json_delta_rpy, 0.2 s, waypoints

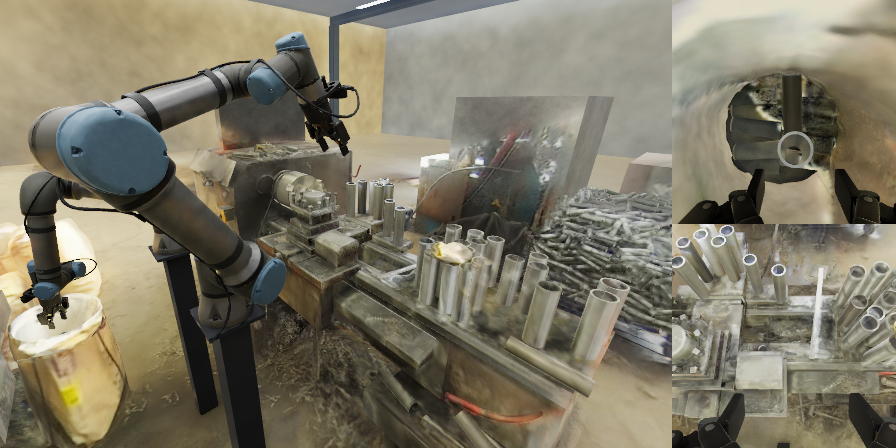R 370 -334 1352, 49 2 -87, 1 -100 -1, 88. L -467 664 542, -5 5 -100, 63 77 1, 64. Camera -240 -1058 1496, 60 71 -37, 76 -64 0

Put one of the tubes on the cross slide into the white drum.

{"left": {"position": {"x": -0.9, "y": 1.2, "z": 45.1}, "rotation": {"roll": 0.4, "pitch": 0.4, "yaw": 0.0}}}
